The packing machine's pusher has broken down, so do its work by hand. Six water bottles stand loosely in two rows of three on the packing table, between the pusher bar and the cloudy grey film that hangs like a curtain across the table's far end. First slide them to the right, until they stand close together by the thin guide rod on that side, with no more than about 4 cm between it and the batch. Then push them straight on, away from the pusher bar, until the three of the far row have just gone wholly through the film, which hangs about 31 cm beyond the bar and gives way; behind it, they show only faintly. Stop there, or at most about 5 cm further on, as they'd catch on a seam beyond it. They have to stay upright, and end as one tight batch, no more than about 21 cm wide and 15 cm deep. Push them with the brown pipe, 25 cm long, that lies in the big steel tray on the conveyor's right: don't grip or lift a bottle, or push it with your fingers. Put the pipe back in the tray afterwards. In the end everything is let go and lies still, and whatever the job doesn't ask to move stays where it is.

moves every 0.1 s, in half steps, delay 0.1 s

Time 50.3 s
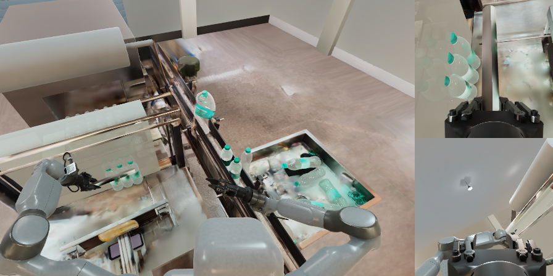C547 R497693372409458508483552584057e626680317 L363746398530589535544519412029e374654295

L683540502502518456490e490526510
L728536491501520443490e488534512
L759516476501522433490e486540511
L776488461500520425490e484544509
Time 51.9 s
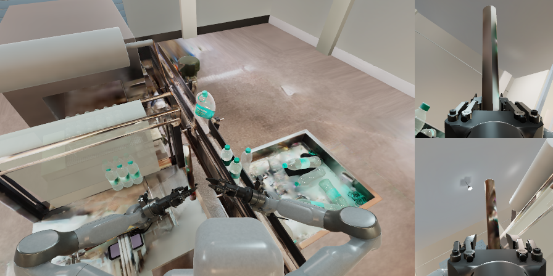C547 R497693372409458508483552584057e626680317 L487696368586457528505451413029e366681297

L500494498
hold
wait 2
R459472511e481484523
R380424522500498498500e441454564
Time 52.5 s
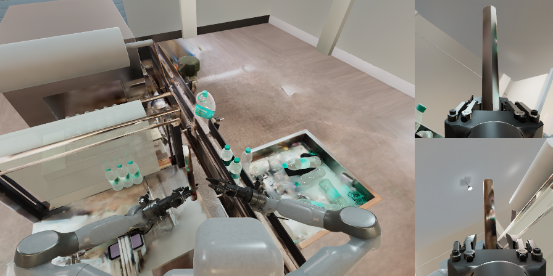C547 R495692373410459509484553583057e623678320 L487696367586457528504451413029e366681297

R352410508503496496500e425444575
R405444484505492497500e453464544
R470486486
hold
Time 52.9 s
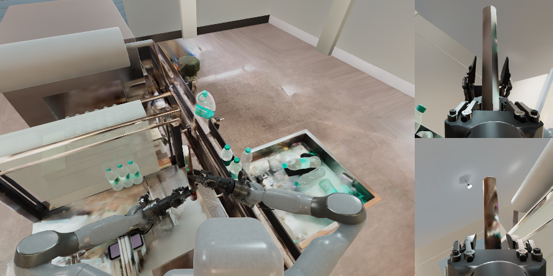C547 R476681374409460507483552584057e616672328 L487696367585457528504451413029e366681297

hold
hold
R500500500500500500460
R500500500500500500460
R500500500500500500460
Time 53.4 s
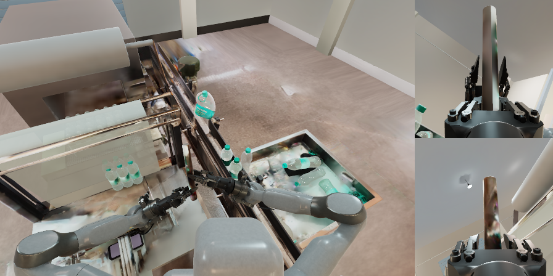C547 R476681375409460507483552584029e616672328 L487695367585456528504451413029e366681297

R500500498500500500472
R500500498500500500472
R500500500500500500472
hold
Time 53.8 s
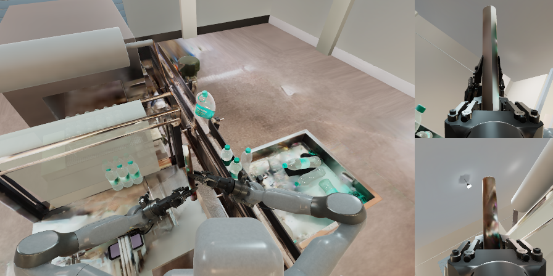C547 R476681375409460507483552584029e616672328 L487695367585456528504451413029e366682297

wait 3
L500500502500500500530
L500500502500500500530
L500500500500500500527
L500502498500500500510
hold
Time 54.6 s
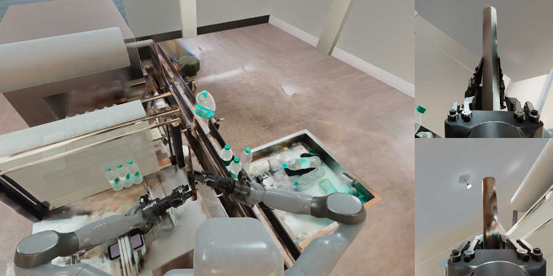C547 R476681375409460507484552584029e616672328 L487695367585456528504451413057e366682297

hold
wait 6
L486506499e496500489
L453522491502498502500e488504465
L416540482e481508439
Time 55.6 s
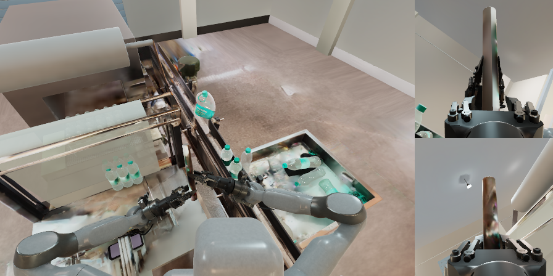C547 R476681375409460507484552584029e616672328 L483697366586457528504452413057e365682293

L399548475e479516427
L408546472498500500500e484520434
L439532480e490516455
L473514493e497508483
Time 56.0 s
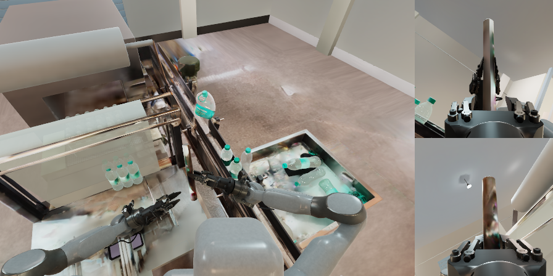C547 R476681375409460507484552584029e616672328 L466706360585457529504451413057e362685282

L494500499
hold
hold
hold
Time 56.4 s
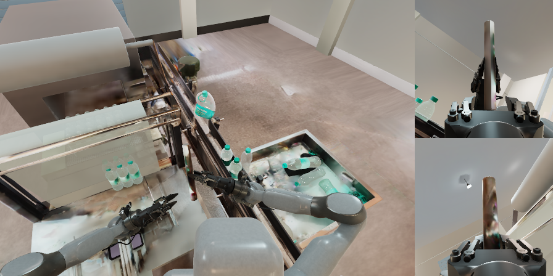C547 R476681375409460507484552584029e616672327 L466706360585457529504451413057e361685281

R506504503503500496490e503496496
R518518514509502485490e509484483
R542538535516506470490e519468467
R574554561522512457490e526456448
R610564586525518446490e532450431
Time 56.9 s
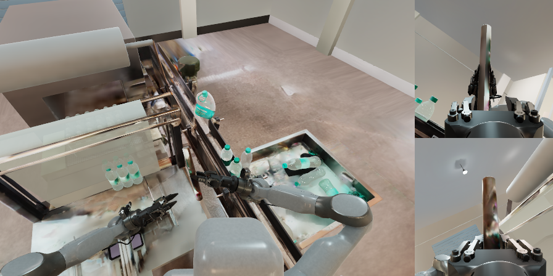C547 R482690378402478505494546589029e619667321 L466706360586457528504451413057e361685281

R652570609524526437490e536450417
R700568624523534433490e538456406
R746564630519542432490e540466400
R784552624512548435490e538480397
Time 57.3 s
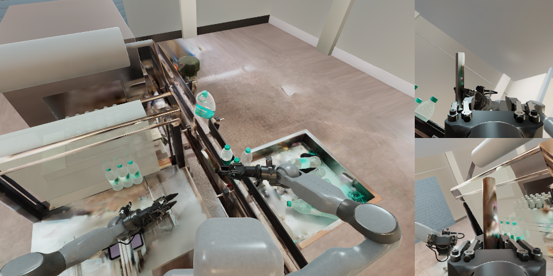C547 R518708400406525524531527591029e625659305 L466706360586457528504451413057e361685281

R804542603507554440490e535494401
R805530577504554448490e532506408
R784524546498550459490e527514422
R744516524498546469490e522518437
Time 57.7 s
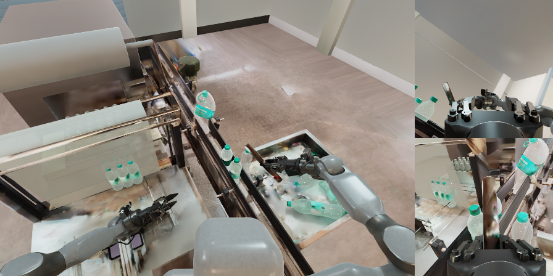C547 R577719415437558552567507574029e631658288 L466706360586457528504451413057e361685281

R686512507498536477490e515516452
R610504499498520487490e509512473
R547498501501508496490e504506491
R510498502
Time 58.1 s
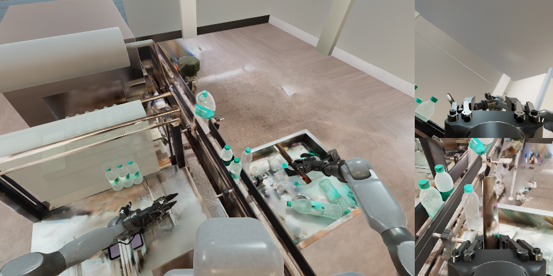C547 R603721417453565561579499561029e634660281 L466706360586457528504451413057e361685281

hold
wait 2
R502504502498500500490e499498504
R502520509496502497490e497498516
R503540515493502493490e495498528
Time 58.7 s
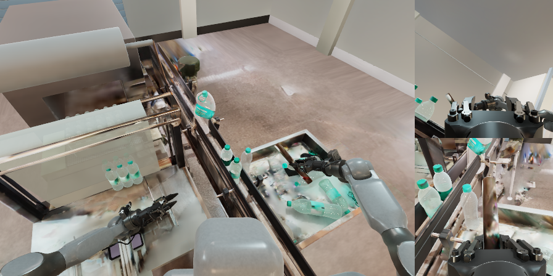C547 R603723417454565560579499561029e633660283 L466706360586457528504451413057e361685281

R502560521490502490490e492502541
R501580527488500488490e489506555
R499598528485500485490e488512565
R495614528483500484490e486518571
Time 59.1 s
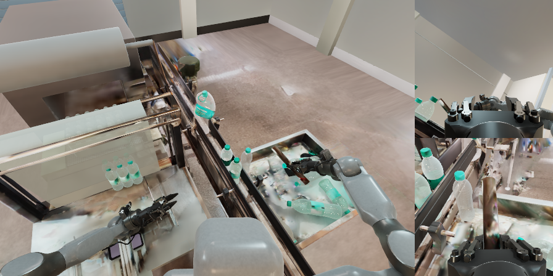C547 R603737422460573555580497560029e632662292 L466706360586457528504451413057e361685281

R489622524484500487490e486526573
R486630518484498487490e486536571
R484634511482498488490e487542567
R480628506483500491490e486546562
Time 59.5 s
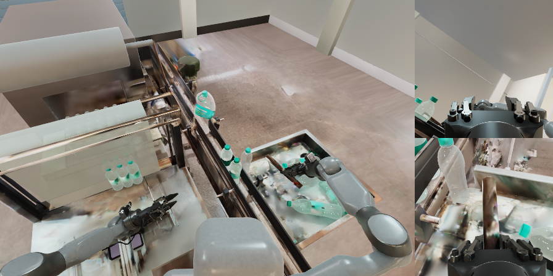C547 R601760427467582547579497561029e629668304 L466706360586457528504451413057e361685281

R482620499485500493490e488546551
R483604493487498495490e490542541
R489580494491498496490e492534529
R493550497494500497490e495522517
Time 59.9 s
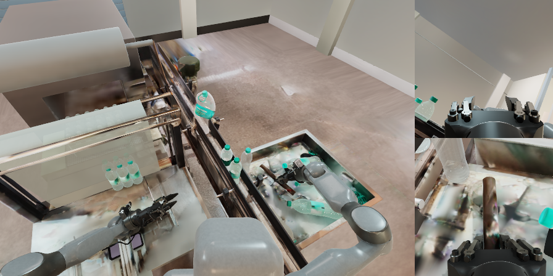C547 R598780426470586540579499562029e628675313 L466706360586457528504451413057e361685281

R498522498e498510508
R500506500
hold
hold
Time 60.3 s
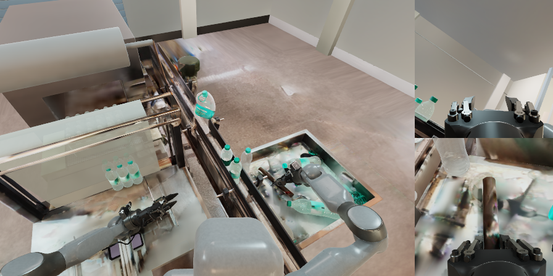C547 R597783426470587539579499562029e627677314 L466706360586457528504451413057e361685281

hold
R502500500500500498525
R502500500500500500525
R500500500500500500522
R500500500500500500507
hold
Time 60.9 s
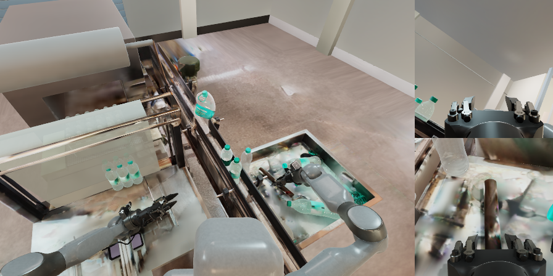C547 R598782426471587540579499561052e627677314 L466706360586457528504451413057e361685281

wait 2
R500484500
R500468500
R500428502
R500398500
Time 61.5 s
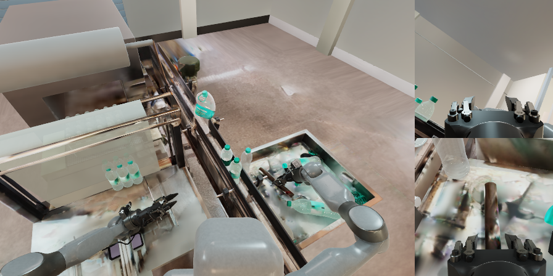C547 R597777426471588538579499561052e627674313 L466706360586457528504451413057e361685281

R501374506e494440477
R501368506e487432481
R503416505
R501464506
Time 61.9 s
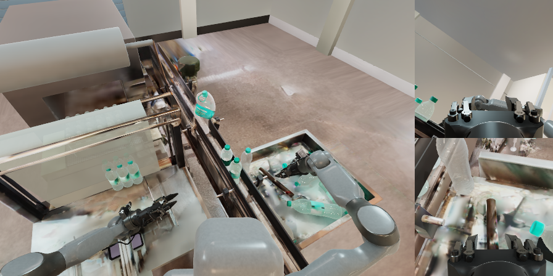C547 R597754427471587540579498562052e626666309 L466706360586457528504451413057e361685281

hold
hold
hold
hold
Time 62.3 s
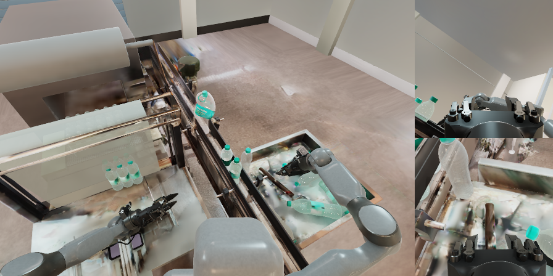C547 R598754426471587540579498562052e626664309 L466706360586457528504451413057e361685281

hold
hold
hold
hold
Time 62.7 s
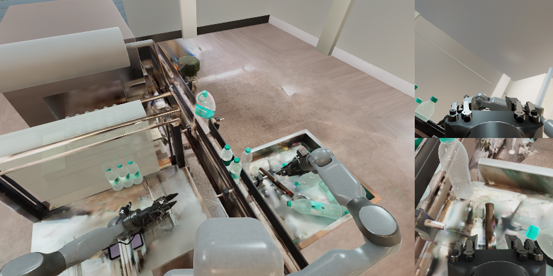C547 R598754426471587540579498561052e626665309 L466706360586457528504451413057e361685281

hold
hold
hold
hold
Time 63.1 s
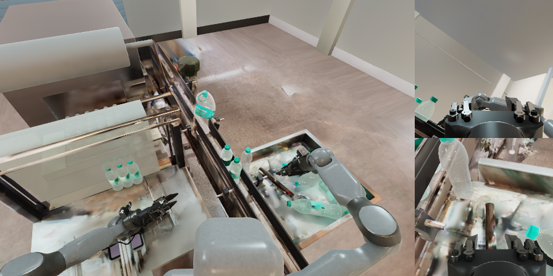C547 R598754426471587540579498561052e626665309 L466706360586457528504451413057e361685281

hold
hold
hold
hold
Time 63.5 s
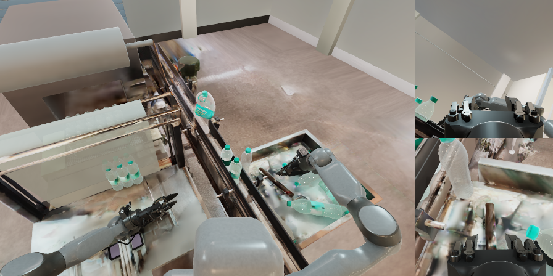C547 R598754426471587540579498561052e626665309 L466706360586457528504451413057e361685281

done
